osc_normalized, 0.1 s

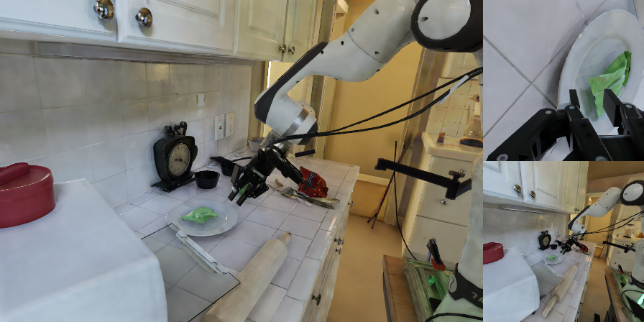R 587 -141 71, 45 42 -79, 56 56 61, 31. Camera 325 624 455, 30 -90 -31, -94 -33 6

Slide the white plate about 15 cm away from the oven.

[-0.020, -0.021, -0.017, 0.029, -0.020, -0.024, 0.27]
